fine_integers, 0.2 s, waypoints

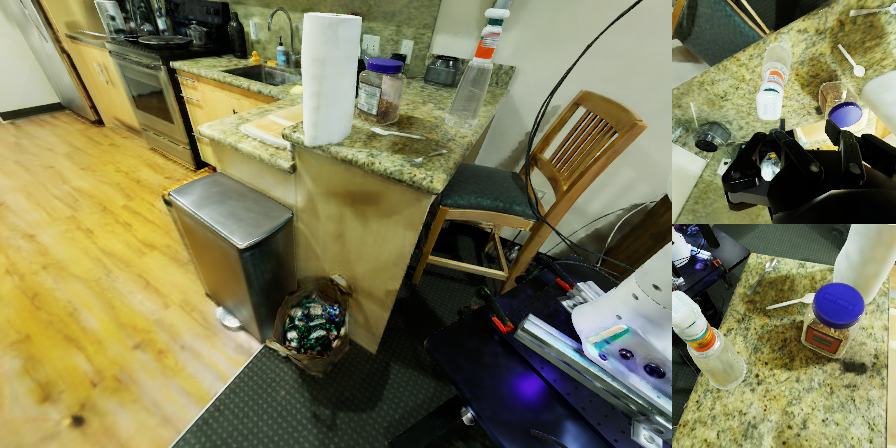R 666 -148 358, 37 3 -93, -8 100 0, 62. Camera 33 632 319, 66 -38 -65, -46 -89 6
66629,-14818,35816,-1171,27620,220,6241

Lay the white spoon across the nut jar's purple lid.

64944,-11340,34247,-1741,27807,-270,5959
